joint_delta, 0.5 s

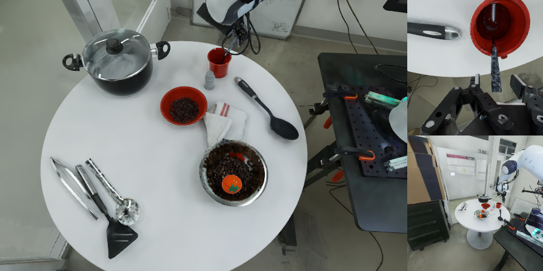R joints 7 54 -42 -105 35 139 86, 492 -365 124, -15 -14 -98, 68 -73 0, 50. Camera 573 337 718, 2 -45 -89, -100 -5 0

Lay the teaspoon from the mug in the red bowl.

R501499499499500500500501
